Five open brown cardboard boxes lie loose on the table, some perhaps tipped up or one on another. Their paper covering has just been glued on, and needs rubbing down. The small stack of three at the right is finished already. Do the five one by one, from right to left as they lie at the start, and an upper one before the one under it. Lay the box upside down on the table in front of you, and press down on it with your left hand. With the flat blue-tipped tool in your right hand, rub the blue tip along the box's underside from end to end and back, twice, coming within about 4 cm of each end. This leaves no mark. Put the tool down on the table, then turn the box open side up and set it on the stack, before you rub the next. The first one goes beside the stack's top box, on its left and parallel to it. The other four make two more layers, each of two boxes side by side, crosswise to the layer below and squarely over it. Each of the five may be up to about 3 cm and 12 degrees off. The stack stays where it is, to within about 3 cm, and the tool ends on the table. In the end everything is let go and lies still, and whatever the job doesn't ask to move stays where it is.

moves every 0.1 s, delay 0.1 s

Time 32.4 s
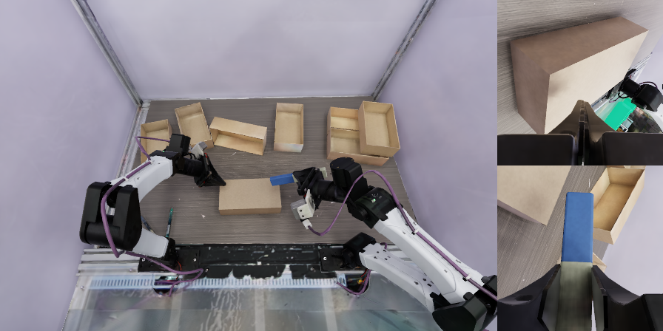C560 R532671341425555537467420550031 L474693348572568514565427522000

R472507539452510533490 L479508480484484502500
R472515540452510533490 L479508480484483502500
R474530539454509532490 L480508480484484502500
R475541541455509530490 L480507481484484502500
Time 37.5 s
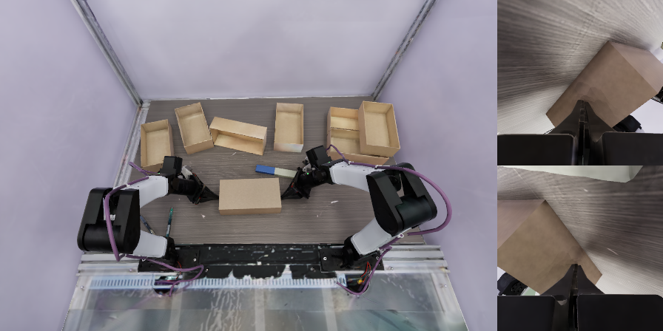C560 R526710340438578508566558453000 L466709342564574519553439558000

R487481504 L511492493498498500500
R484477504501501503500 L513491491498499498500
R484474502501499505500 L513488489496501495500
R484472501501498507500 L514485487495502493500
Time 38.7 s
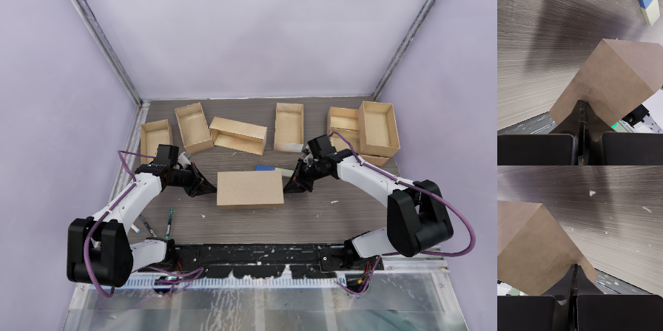C560 R526694341437576513571564470000 L467690342565572524562431537000

R477453509576455529500 L520470504571553482500
R479459504581453520500 L518476501577552489500
R481461508585454508500 L517480499578549498500
R484462511587455500500 L514482499579545505500
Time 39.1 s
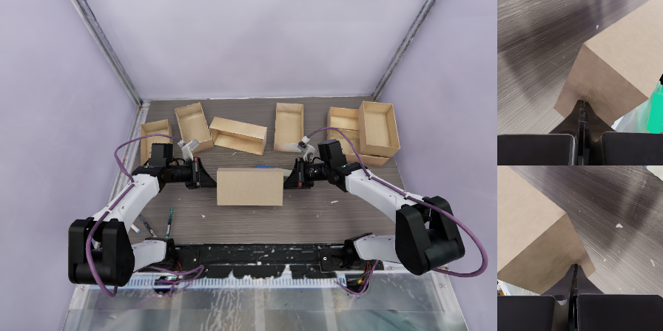C560 R525691343421555527561571534000 L469686345581551527558426467000

R484464509588456494500 L512483501579540511500
R485467506587457491500 L512485501579537515500
R486470505587459488500 L511489499576535518500
R486470505587460487500 L510491499575533520500
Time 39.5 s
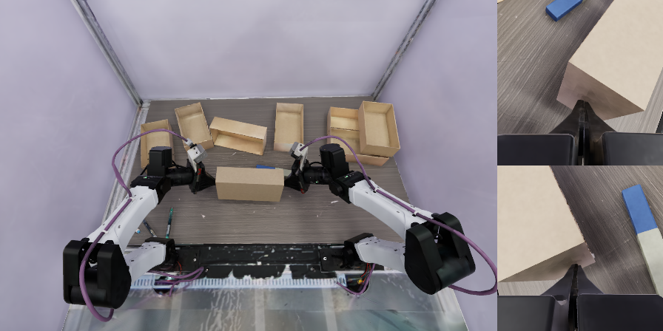C560 R525688344416545530541518589000 L469684346585542531543479412000

R486470506587460486500 L508493500572532524500
R486470506587460484500 L507496500570531527500
R486471506583462484500 L507500499563529530500
R486472505579464485500 L506505497556528531500
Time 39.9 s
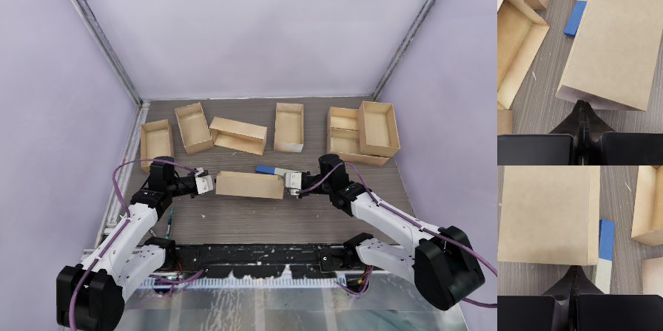C560 R525689344415544529503449586000 L470683345584541535513547413000

R486479504565468489500 L507508500547523526500
R485485504554472493500 L508512502539520521500
R486492502539479499500 L508519500526515513500
R487499500527485502500 L508519499518511506500
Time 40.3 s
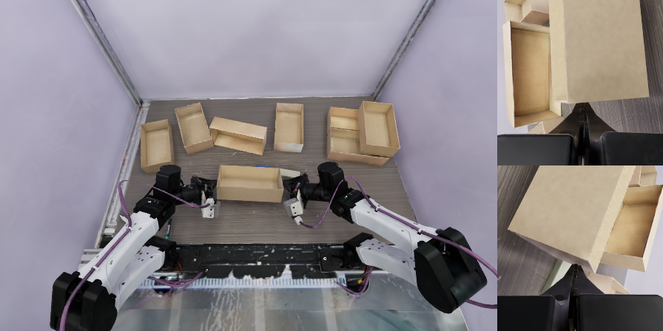C560 R525692344416546529471417547000 L470688345579548537481578440000

R488500496517491506500 L509518494511507499500
R488498494511495508500 L507517491506504496500
R488497493509496509500 L507516490504503495500
R489497495508496508500 L507513491504503495500
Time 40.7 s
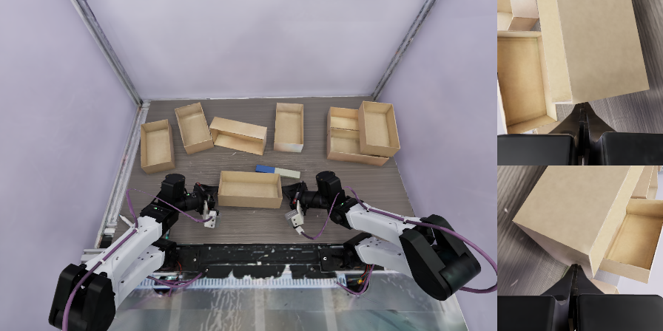C560 R525700341416546527465414537000 L469697342579550536474580446000

R490496496507495508500 L509508492505505495500
R490494496506494507500 L511505492505507494500
R495494496506492507500 L506504493504508494500
R500499493504491507500 L502505493503510494500
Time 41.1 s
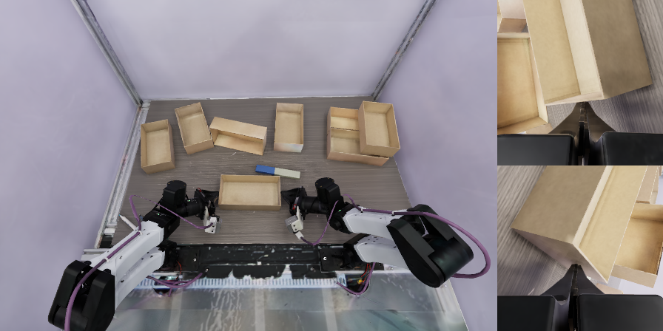C560 R525705339415544527466413535000 L469703340579550536473580447000

R507500492497493506500 L497499492499509492500
R512499493490498506500 L491498492494505491500
R511491499489504503500 L490496491487499490500
R509489501488507499500 L491494491483495489500
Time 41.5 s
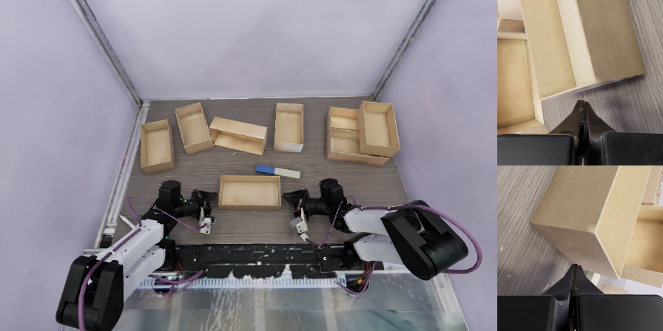C560 R528707338413543525467413537000 L466704340582548533475580445000

R503482500483513495500 L484485496477487485500
R500475502478519492500 L475481500471479481500
R490474497471526488500 L465478508468470479500
R487480493464532485500 L463479512467465479500
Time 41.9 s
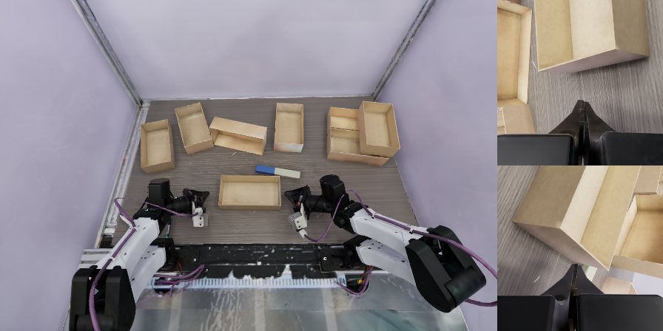C560 R527699338416548527469418548000 L458701342580546538493571430000

R481491485456535481514 L464478517470461480500
R480497482453538479508 L465475522474457481500
R477498480453538479515 L466478521473455483500
R474493478454536480505 L466482519470453483500
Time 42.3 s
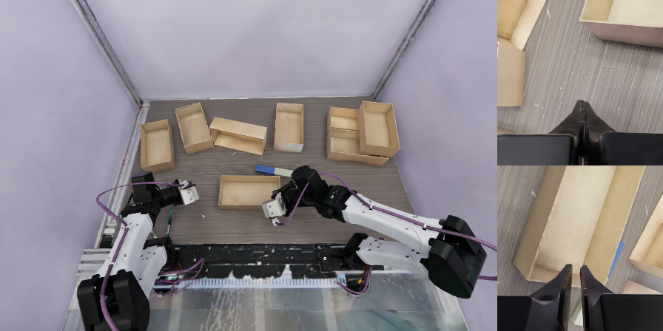C560 R514693333431569522472446579010 L448694348570546555531549419000

R472490480459533483515 L466481519472454483500
R470489482462531484510 L467481519474455484500
R475498486470524487516 L467481519475455485500
R480504489476519490510 L467481519475455485500
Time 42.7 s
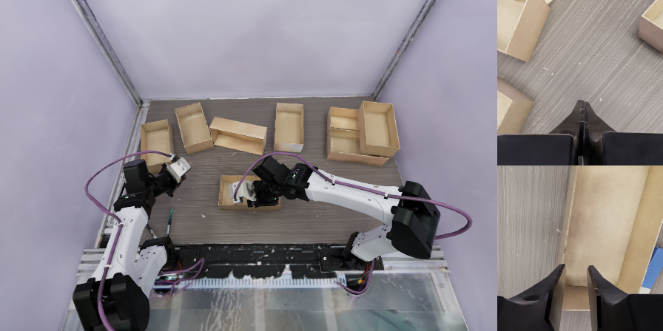C560 R501691330448585508490484598026 L439687354552553567566525429000

R490506492485512494516 L470481518478460487500
R493503495491507498510 L474483516481465488500
R494496496496503501507 L481488512487475491500
R493491498498502503500 L488490509492483494500
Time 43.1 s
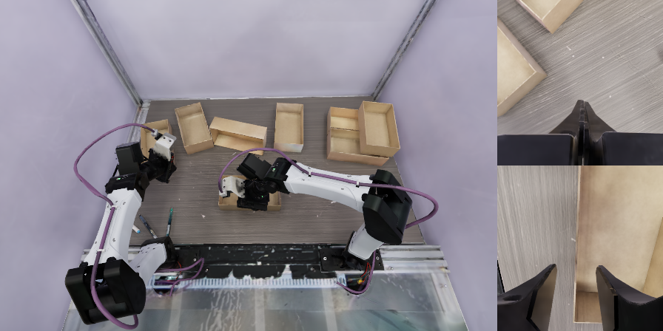C560 R499696328456590502501499600042 L432681361534563570588505453000

R493490498498501503500 L492494506496489497500
R494490499498501503500 L495495504499493498500
R494490499498501503500 L496495504500495499500
R494490499498501503500 L497495505501496499500
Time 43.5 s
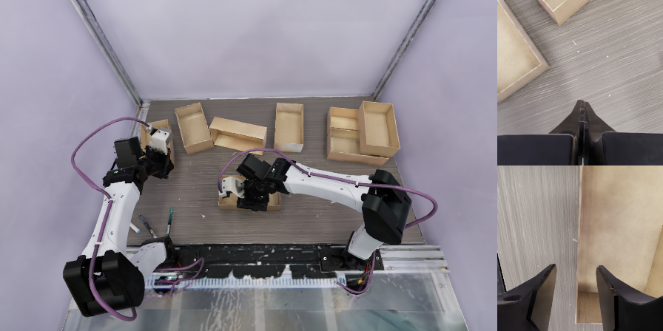C560 R498696328456590501501499600043 L430680361529566569592500461000

R494491500499501503500 L497494505501497499500
R496493500 L497494505502497499500
R499497500 L498494505502497499500
L498496504
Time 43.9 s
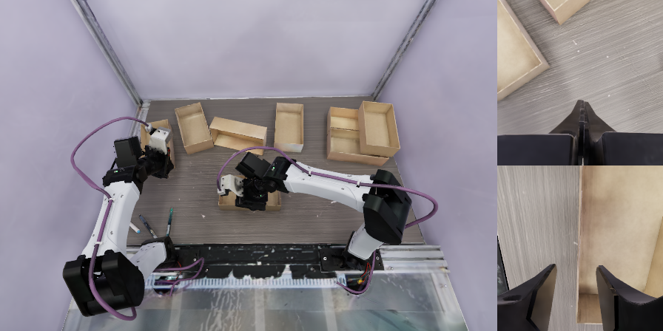C560 R497694328454589501502500600043 L430680361529566569593499463000

L498496504
L498496504
L499496504
L499497503
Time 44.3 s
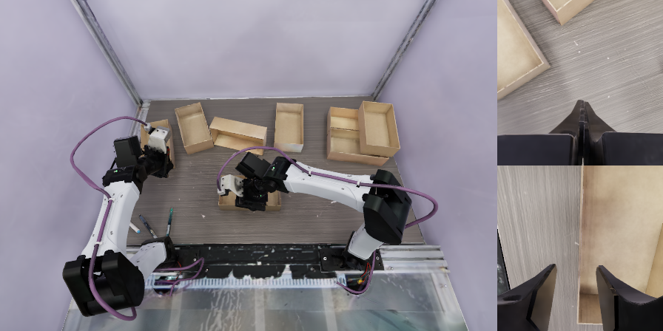C560 R497694328454589500502501600043 L429679362528566570593498465000

L499499502
hold
hold
hold
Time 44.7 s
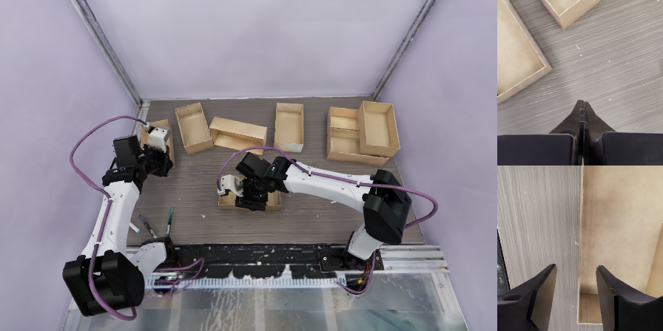C560 R497694328454589500502501600043 L429679363528565571594499465000

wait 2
R496505503501502501500
R491511506502503503500
R488525507502504503500
R486539507502505502500
R491549503501505499500
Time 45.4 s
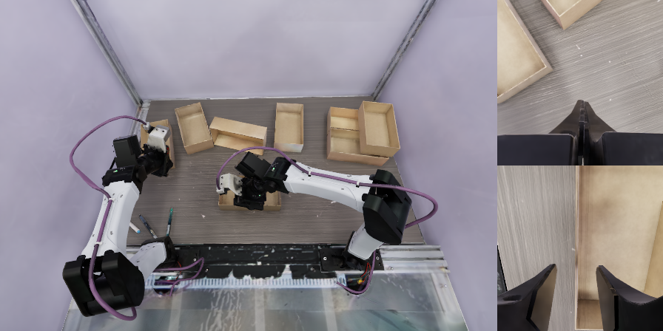C560 R495695329451587502504499600043 L429679363527565571594499465000

R494552501500504497500
R496538499500502497491
R497524500501500499491
R498514500501499499492
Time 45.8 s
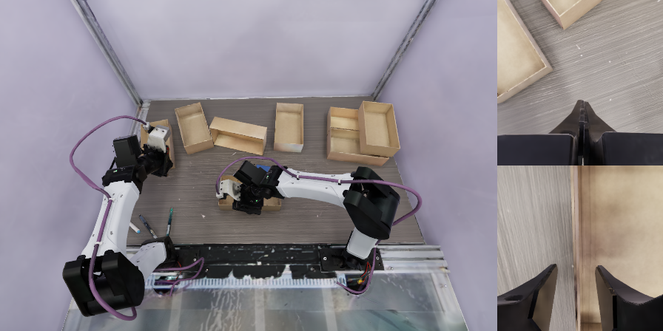C560 R494706329453588502506501600038 L429679363527565571594499465000

R502512498
R506512496499499496467
R508511494498499494467
R511498493498499493479
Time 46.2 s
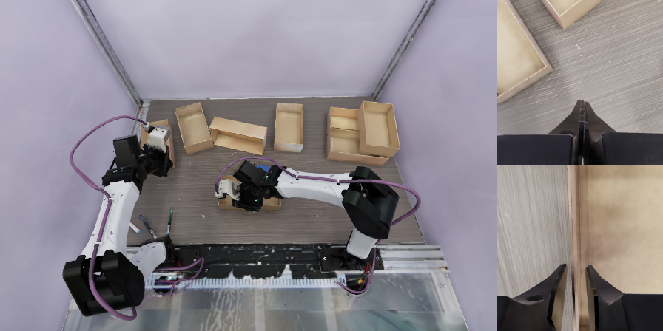C560 R493706329452588503506500600012 L429679363527565571594499465000

R514484491497500492500
R519464496497505492500
R522447502499510493500
R531442518501520497499
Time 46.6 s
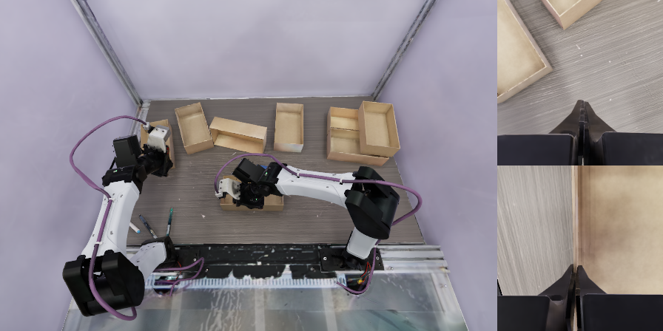C560 R495701328456590500507504600003 L429679363527565571594499465000

R541446531503528499499
R563466543502539498499
R576482548501545495499
R579488553501548496499
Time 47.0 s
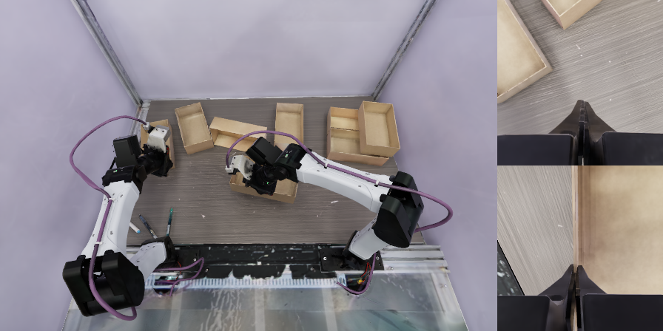C560 R506684337456589514533502594003 L429679363527565571594499465000

R579491554501547496499
R574495558500545497499
R571498561500543496499
R565498567500541497499
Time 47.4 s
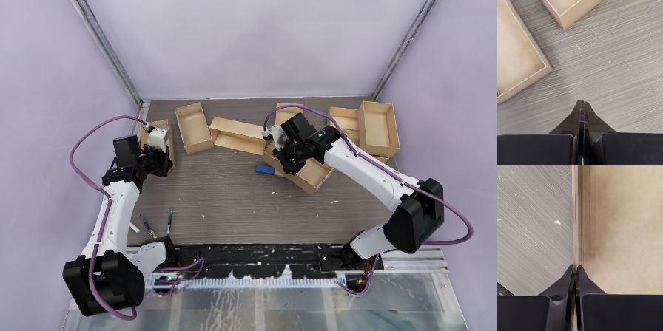C560 R530680354467589532573502568003 L429679363527565571594499465000

R560498574501539497499
R558504576500538497499
R558508575498537496499
R556508574499535497499
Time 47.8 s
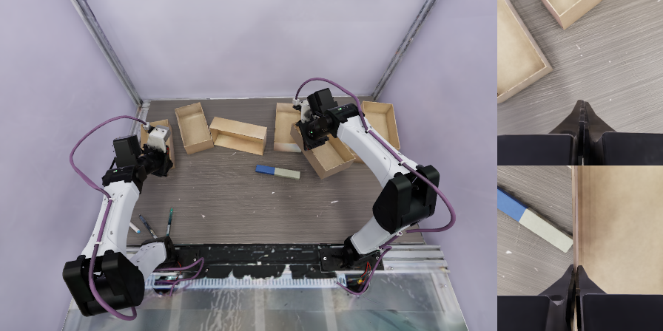C560 R550678376483589543594502534003 L429679363527565571594499465000

R554507574499534498499
R553510571500532498499
R553512569499532497499
R544520557499526497499
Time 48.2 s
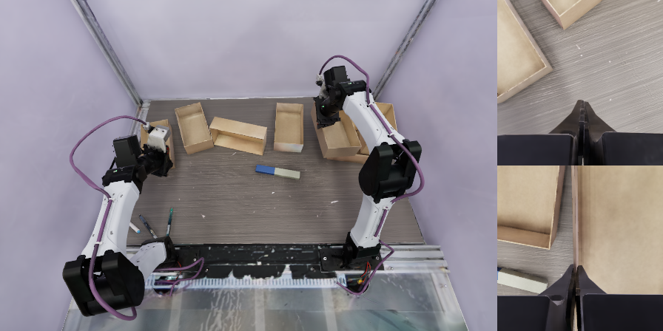C560 R566678400496588547600503502003 L429679363527565571594499465000

R536527545498521496499
R523530522497513496499
R514526509496508496499
R508517503498504496499
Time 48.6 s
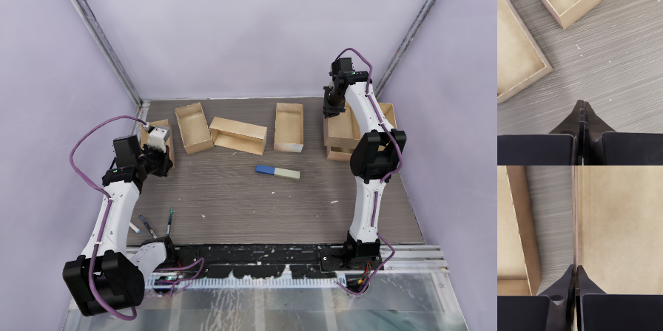C560 R576684414505589546598503483003 L429679363527565571594499465000

R507511502499503496499
R507511502499503496499
R507511502499503496499
R507511502499503496499
R507511502499503496499
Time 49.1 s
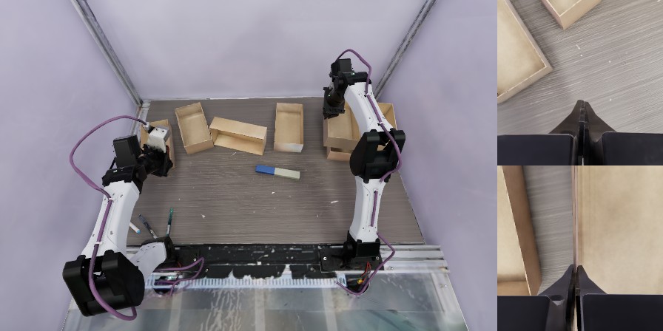C560 R576685414506589546598503482003 L429679363527565571594499465000

R506511502499502497499
R504510502499502498499
R503509502
R501505502
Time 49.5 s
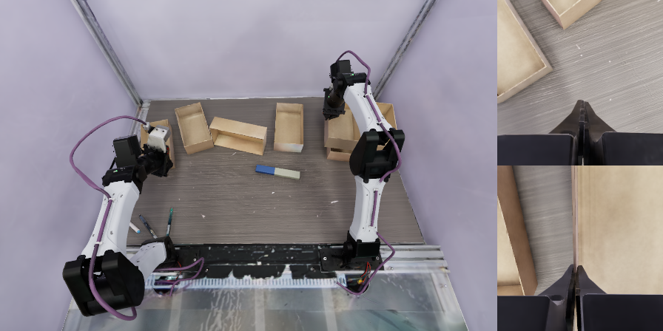C560 R578687414509589545598500480003 L429679363527565571594499465000

hold
R500498501
R500498501
R500498500
R499498500
R499498500
R499498500
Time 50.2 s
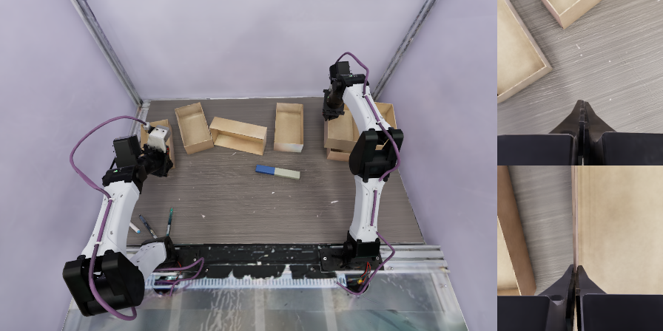C560 R578688415510589544598500479003 L429679363527565571594499465000

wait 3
R500501498498498500499
R501505496496497501499
R503510497494496501499
R504515498493496501499
R505515499493496501499
R505515498494497501499
R503513496495499501499
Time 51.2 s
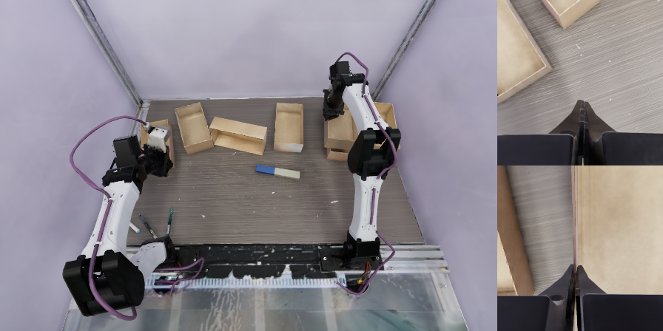C560 R579690416509590543598500480003 L429679363527565571594499465000

R502511496496500500499
R502507493495500500525
R502503490495500499525
R502488488496500499521
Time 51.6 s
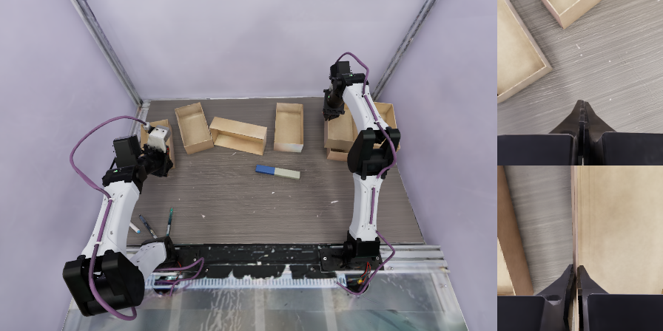C560 R579690416509590543598500480015 L429679363527565571594499465000

R501471487499501498500
R489466493503500499500
R477468497505500499500
R455486501505498500500
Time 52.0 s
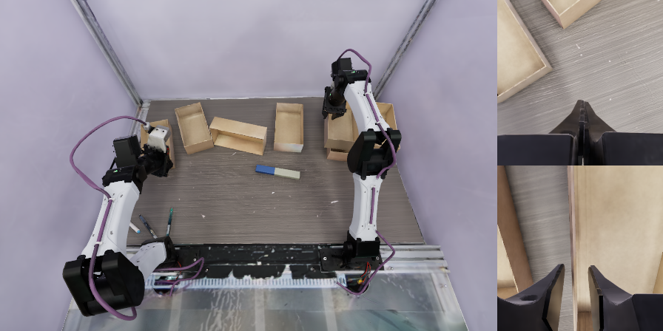C560 R579686416510590543598499479027 L429679363527565571594499465000

R436498504505496501500
R434512506504495501508
R441524508503495502508
R465531505499497501514
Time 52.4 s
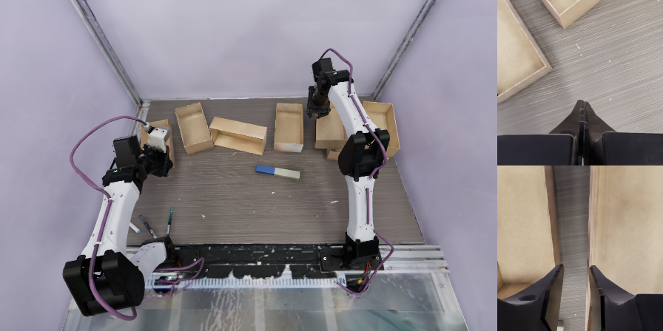C560 R561685417507588547599500485031 L429679363527565571594499465000

R486535501496500499509
R499527499496501499507
R502517498497501499500
R502509500
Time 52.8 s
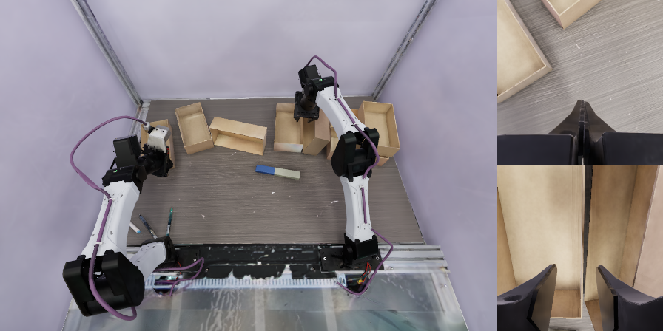C560 R554692417505589546599501488042 L429679363527565571594499465000

R502506501
R501506500
R501506500
R501506500
R502506499
R502505499
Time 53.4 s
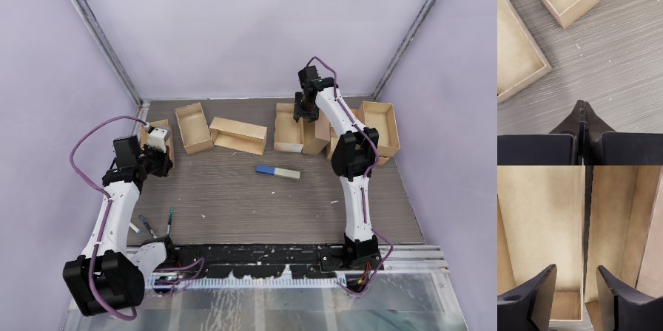C560 R554693418505589546599501488042 L429679363527565571594499465000

R501503499
R501502499
hold
hold
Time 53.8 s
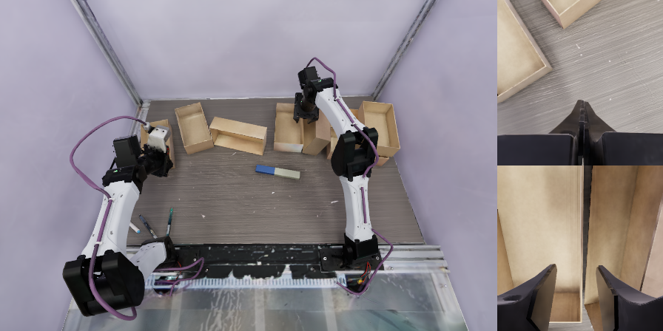C560 R555694417506589545599500487042 L429679363527565571594499465000

hold
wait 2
R502499501501499500500
R503498502
R508497500501498500500
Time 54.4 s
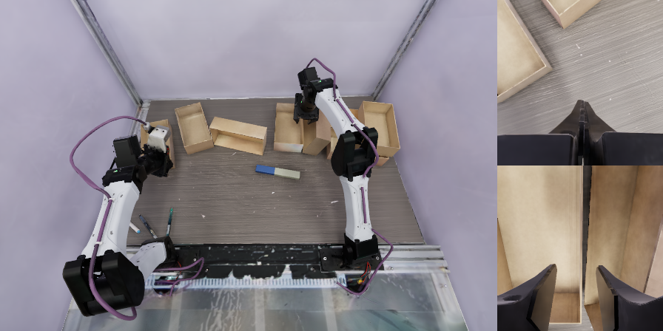C560 R555695417506589545599500487042 L429679363527565571594499465000

R511493500501497501500
R514484491499497499500
R514469485498498498500
R512453483500498491500
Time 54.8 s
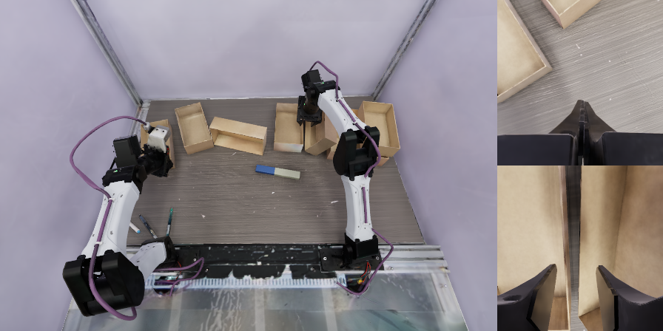C560 R559698416508590542599498486042 L429679363527565571594499465000

R512440482501498484500
R514431490507496470500
R514433492510495458500
R509451490509494450500
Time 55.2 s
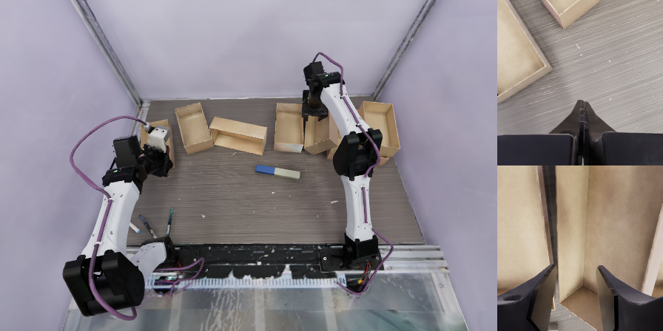C560 R564686415522587545597484484042 L429679363527565571594499465000

R508461489508495446500
R511465490508496447500
R514462493511496450500
R517461496512496460500
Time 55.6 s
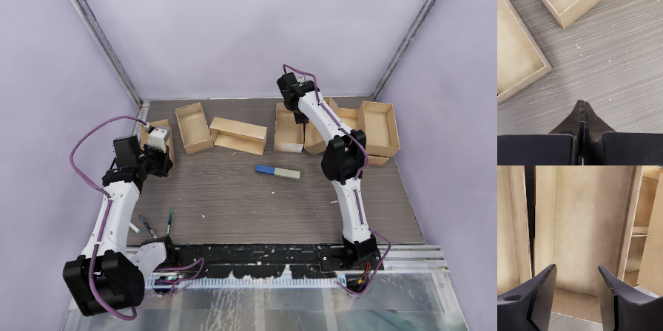C560 R563686412555568548580440493042 L429679363527565571594499465000

R517460498512497470500
R515461501511498482500
R512465501509499491500
R507468500507499495500
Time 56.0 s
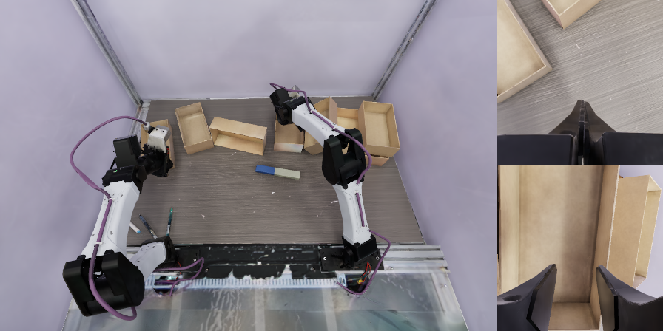C560 R568686410570549552560420496042 L429679363527565571594499465000

R505469500506500498500
R502470500506500498500
R502470499506500499500
R502470499505500499500
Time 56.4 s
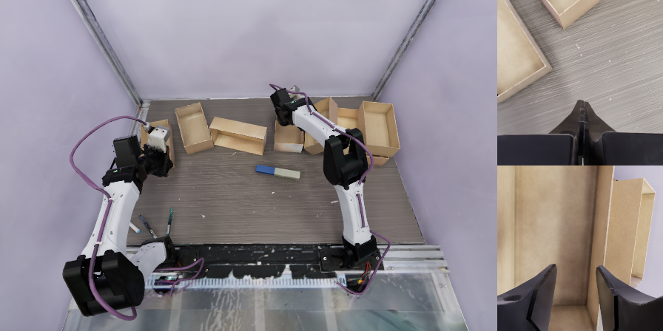C560 R568686410570547553558419496042 L429679363527565571594499465000

R502471498505500499500
R502473498505500499500
R502480498503500499500
R501491499
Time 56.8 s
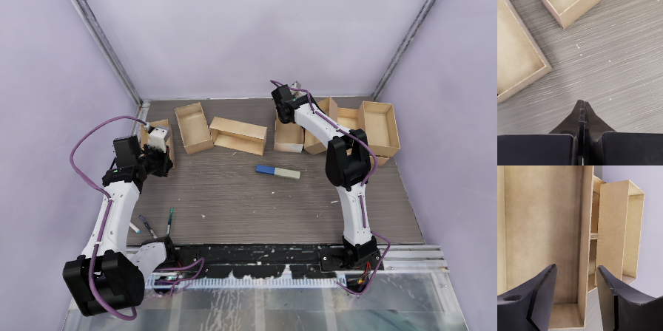C560 R569679410570545555558419492042 L429679363527565571594499465000

R500502500
R499508500
R499508501
R500508501
R500508501
R499508500
R499507500
R499507500
R499507500
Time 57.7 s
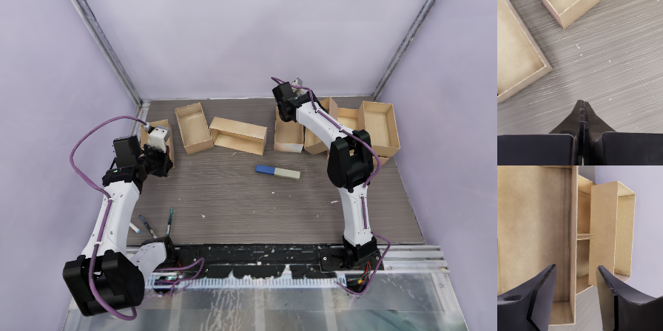C560 R569676410571543556557419491042 L429679363527565571594499465000

R499505500
R500503500
hold
hold
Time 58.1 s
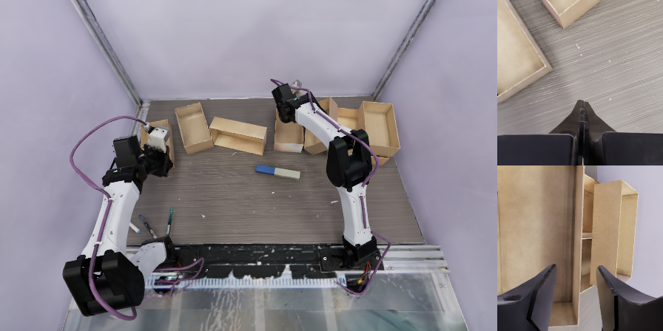C560 R569678410571544555557418492042 L429679363527565571594499465000

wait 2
R500503503503500507500
R501506505505500514500
R510510507506500518500
R520512509507501520500
R529511508507500515500
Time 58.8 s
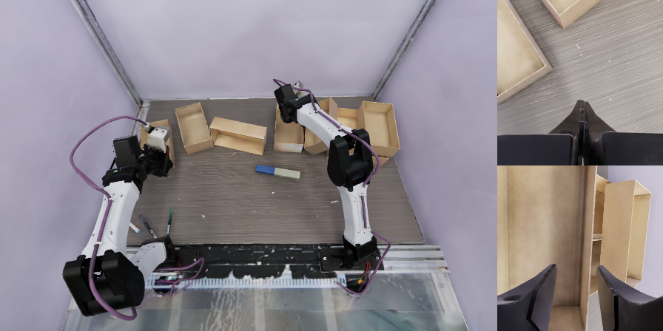C560 R571683410568549554562422493042 L429679363527565571594499465000

R532506510508499510500
R524502508507498506500
R515500508506498504500
R505493506506498503492
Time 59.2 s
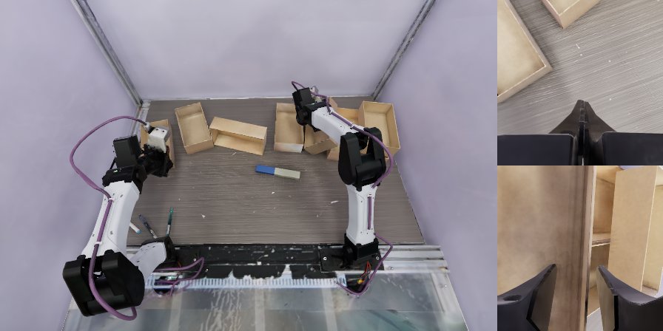C560 R583691410566554551567426491042 L429679363527565571594499465000

R498488503506499502492
R497487501506500502488
R497486501506500502494
R498482499504500502467
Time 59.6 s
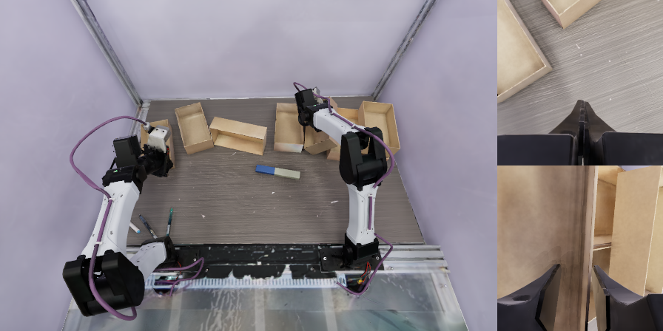C560 R584692410566554552567426491032 L429679363527565571594499465000

R498478497503500502471
R497466497503499507482
R493465496500496512500
R496458500505496522500
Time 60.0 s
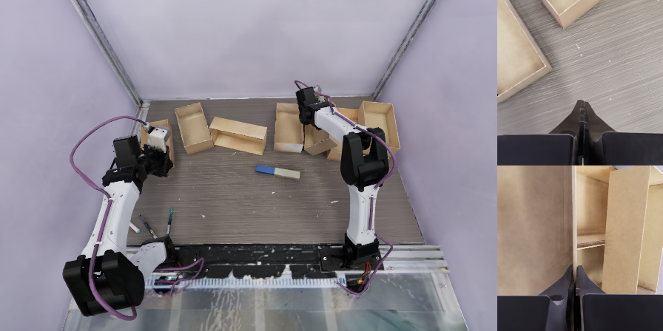C560 R585689410566555551568427491003 L429679363527565571594499465000

R499453502510497531500
R512461502514498541499
R520469504517499548499
R526480503517499550499
